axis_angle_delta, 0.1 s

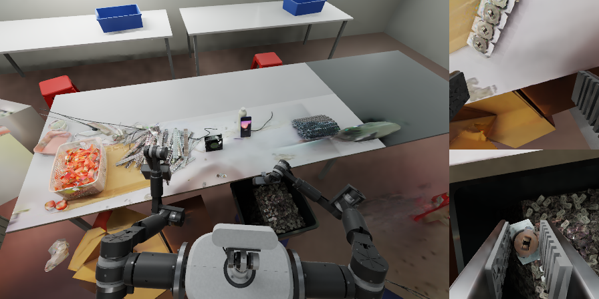R 573 -169 -2, 41 7 -91, 15 -99 -1, 21. L 485 429 86, -2 -1 -100, -1 -100 1, 80. Camera -119 50 1163, 63 2 -78, 5 -100 2

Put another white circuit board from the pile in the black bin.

right position: -1.8 -2.9 -14.8; rotation: -0.15 0.99 -0.07 7.5; gripper: 1.7
left position: 0.0 0.0 0.0
